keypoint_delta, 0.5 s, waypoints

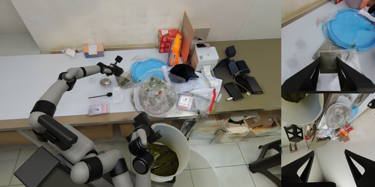R 54 753 367, 44 61 66, -58 -37 72, 89. L -161 1019 949, 41 72 56, 81 0 -59, 43. Camera 1140, 0 81 58, 100 0 0

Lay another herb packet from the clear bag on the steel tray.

L496557507480499518510500492
